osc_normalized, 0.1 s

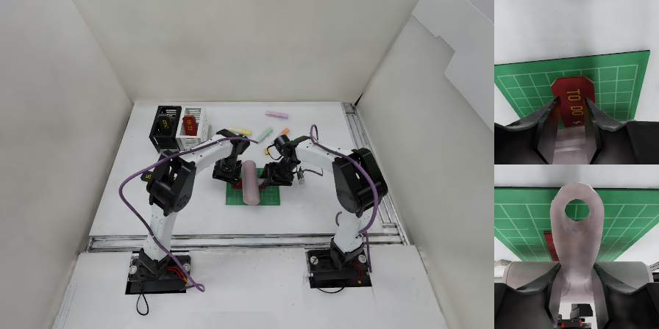R 299 -71 45, -6 34 -94, -100 -3 6, 29. L 315 46 33, -2 14 -99, 98 -19 -5, 25. Camera -110 19 852, 52 -3 -85, -4 -100 0

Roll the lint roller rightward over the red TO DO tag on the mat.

[-0.001, 0.004, 0.000, -0.001, -0.005, -0.002, 1.00, 0.001, -0.001, 0.003, 0.005, -0.002, -0.007, 0.45]
